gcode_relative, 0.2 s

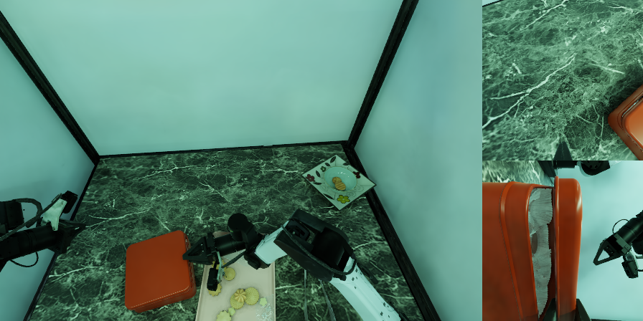R 237 104 78, -23 97 -7, -2 6 100, 14. L 305 396 174, 62 -31 -72, -43 -90 2, 0. Camera -50 -66 813, 67 -1 -74, -5 -100 -3

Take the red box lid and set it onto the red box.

T1 G91 G1 X-0.5 Y0.0 Z0.0 A0.0 B0.0 C0.0 S0.0
